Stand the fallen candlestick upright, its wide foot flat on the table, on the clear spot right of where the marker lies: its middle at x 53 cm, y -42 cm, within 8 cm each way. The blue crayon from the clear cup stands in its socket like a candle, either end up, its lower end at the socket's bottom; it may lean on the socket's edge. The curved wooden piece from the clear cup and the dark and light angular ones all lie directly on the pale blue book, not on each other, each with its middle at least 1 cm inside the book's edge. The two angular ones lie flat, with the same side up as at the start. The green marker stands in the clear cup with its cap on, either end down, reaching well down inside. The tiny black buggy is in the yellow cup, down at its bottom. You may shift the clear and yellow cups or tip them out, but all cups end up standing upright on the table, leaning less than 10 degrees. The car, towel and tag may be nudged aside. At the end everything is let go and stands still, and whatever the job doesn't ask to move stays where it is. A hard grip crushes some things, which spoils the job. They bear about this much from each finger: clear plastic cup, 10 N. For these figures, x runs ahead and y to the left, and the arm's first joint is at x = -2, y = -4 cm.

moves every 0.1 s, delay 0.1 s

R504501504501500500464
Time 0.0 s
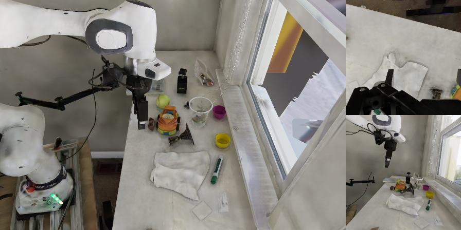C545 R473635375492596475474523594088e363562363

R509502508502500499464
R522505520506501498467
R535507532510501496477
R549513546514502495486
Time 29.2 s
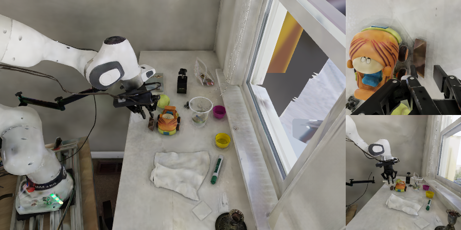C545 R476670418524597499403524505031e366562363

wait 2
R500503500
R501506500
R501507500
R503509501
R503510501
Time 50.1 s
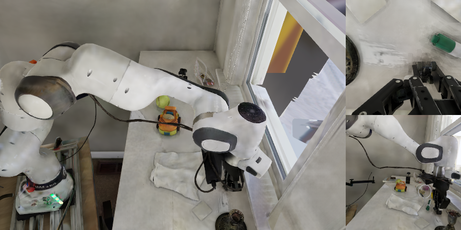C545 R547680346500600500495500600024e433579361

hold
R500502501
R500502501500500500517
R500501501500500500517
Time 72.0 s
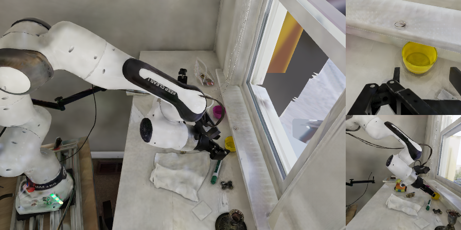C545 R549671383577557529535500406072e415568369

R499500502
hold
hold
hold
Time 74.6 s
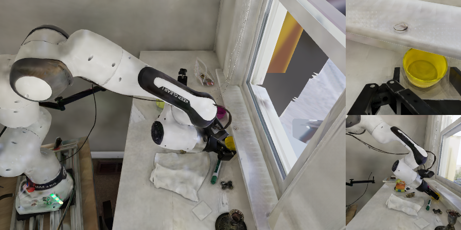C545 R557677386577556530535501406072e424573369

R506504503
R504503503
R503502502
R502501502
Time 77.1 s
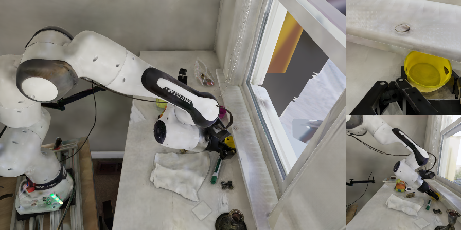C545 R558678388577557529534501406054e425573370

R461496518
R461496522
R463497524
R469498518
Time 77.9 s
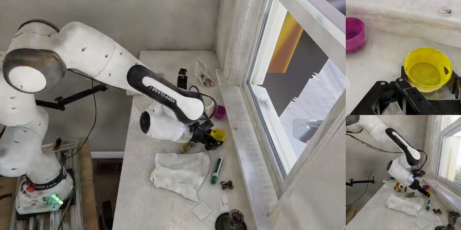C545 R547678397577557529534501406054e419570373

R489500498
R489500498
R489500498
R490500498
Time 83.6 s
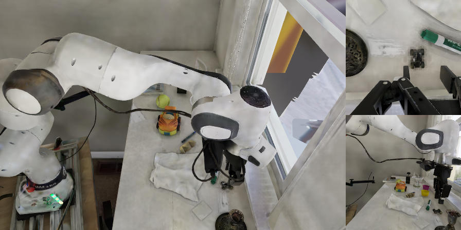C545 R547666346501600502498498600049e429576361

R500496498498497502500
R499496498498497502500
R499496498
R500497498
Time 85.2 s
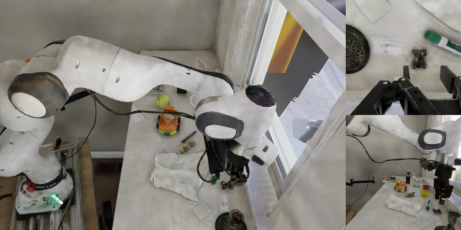C545 R546669346498600500494499600049e431578360

R500541501
R500533501
R500525500
R499514500
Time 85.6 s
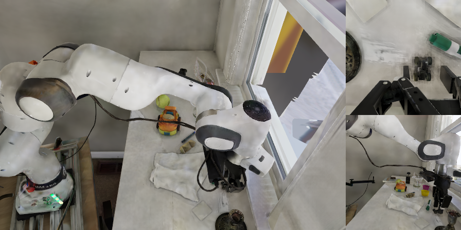C545 R547680346497600501493499600049e434580360

R499507500
R499503500
hold
hold
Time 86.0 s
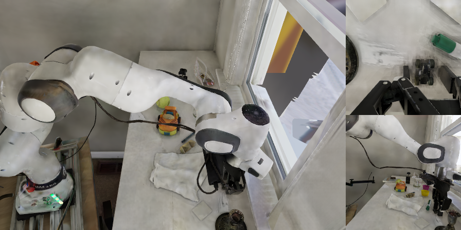C545 R547681346498600501493499600049e434580360

R498501501
R496501501
R496501501
R496501501
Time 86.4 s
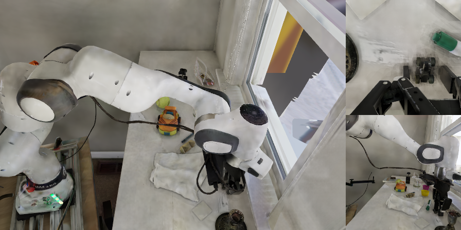C545 R547681346500600500493500600049e434580360

R496501501
R496501501
R497501501
hold
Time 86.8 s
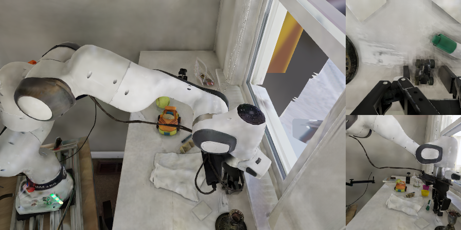C545 R546681346500600500493500600049e433579360

hold
hold
hold
R500501500500500501460
R500501500500500501460
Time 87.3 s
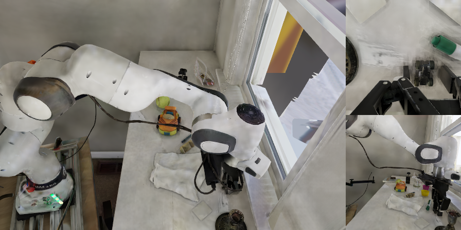C545 R546681346500600500493500600046e432579360

R500501501500500501460
R500502502501500501463
R500503502501500501473
R500503502501500501476
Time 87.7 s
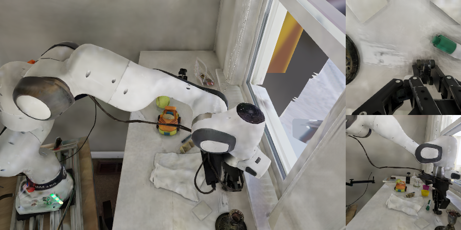C545 R546681346501600500493500600024e432578360

R500497502501500501476
R500491502501500501476
R500473505
R500456507
R501441525
R503431540
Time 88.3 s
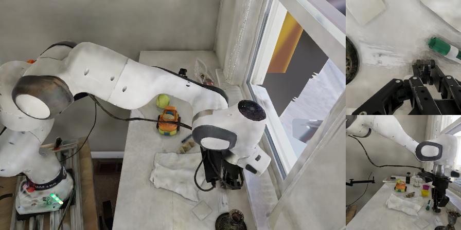C545 R545675348498600500492500600024e431577361

R502436562
R501444577
R500462585500503499490
R500475587500503499490
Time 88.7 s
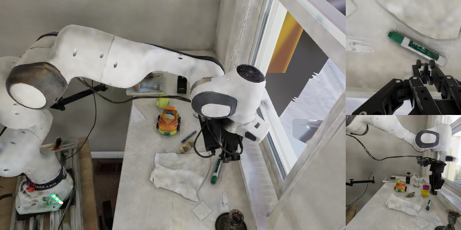C545 R544661369499600501490499600024e427574366

R501493578499504499490
R501506570499504499490
R502518547499504499490
R505527528499503498490
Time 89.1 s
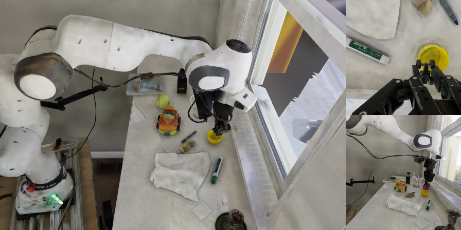C545 R541662394497600501491498600024e426574371

R509527510499503497490
R510523500499503497490
R510511497499503497490
R510501497499503496490
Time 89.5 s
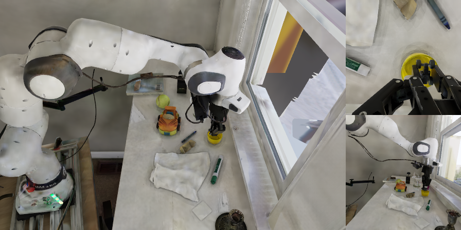C545 R540672397496600501491499600024e428575373

R511494497499503496490
R510491497499503496490
R510491497499503496490
R510491497499502496490
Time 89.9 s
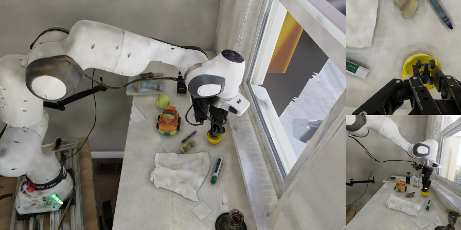C545 R541672397497600501492499600024e428575373

R508492498499502497490
R505493499
R503494499
R502496500
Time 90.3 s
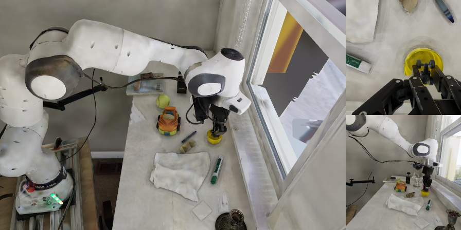C545 R542671396500600500494500600024e428575373

hold
hold
hold
hold
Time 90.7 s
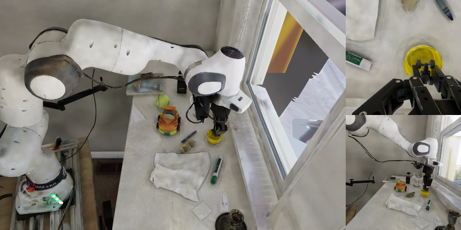C545 R543670396500600500494500600024e428575373

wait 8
R497503500
R495505500
R495509500
R495512500
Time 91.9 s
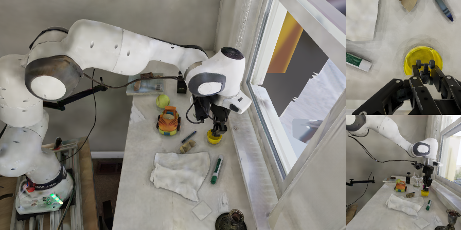C545 R542671396500600500494500600024e428575373

R496510500
R498507501
R500504501
R501502501
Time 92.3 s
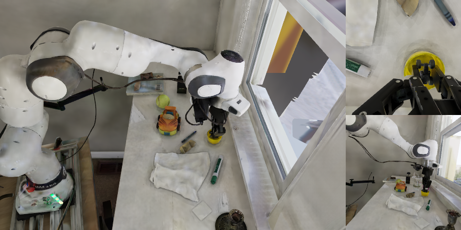C545 R541673396498600500494500600024e429576373

R501502500501500498514
R501502500501500498507
R501502500501500498507
hold
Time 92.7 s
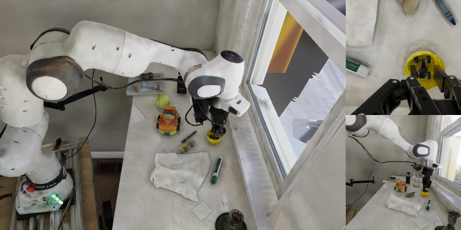C545 R542673396499600500494500600031e429576373

R498502501
R498501500
R497501500
R497501500
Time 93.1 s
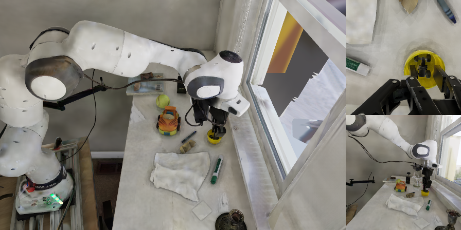C545 R542673396500600500494500600031e428575373

R497501500
R498501501
R498501501
R498501501
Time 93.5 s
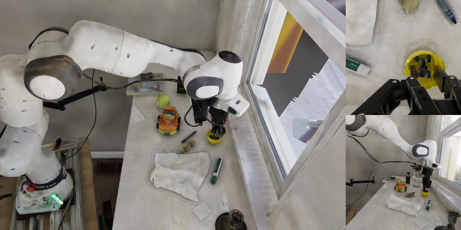C545 R542673396500600500494500600031e427575373

R498493501
R498486501
R495472500
R491457500
R481454497500493501500
R473455494500486500500
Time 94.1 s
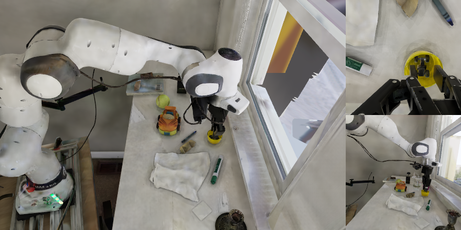C545 R540667396500600500493500600031e424573372

R459470487500475500500
R446484480500466501500
R443498478500464501500
R445506479500465500500
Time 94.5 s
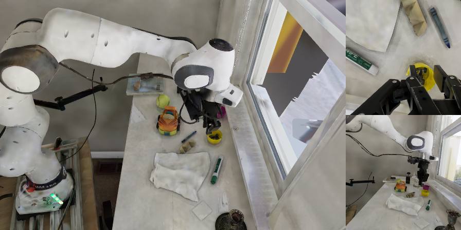C545 R528662390498600500466499594031e415568371

R460507485501473498500
R472507491501480497500
R486501496501488497500
R495496499500494497500
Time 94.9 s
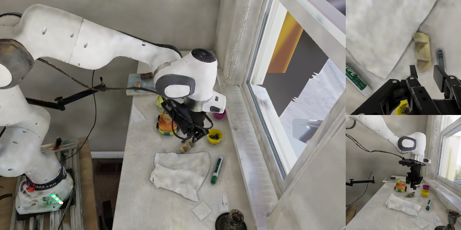C545 R517667386497600500446499584031e406564370

R502492501500497497500
R505490501501498497500
R506489501501498497500
R507489501501498498500
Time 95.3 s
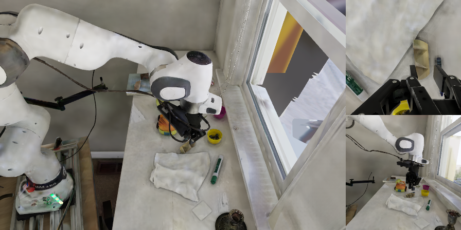C545 R516668386498600500444499583031e404564370

R506490501
R505493501
R504496500
R504498500
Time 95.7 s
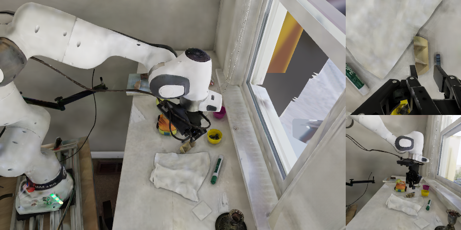C545 R517665386500600501443499582031e403563370

R503500500
R502501500
hold
R501502500
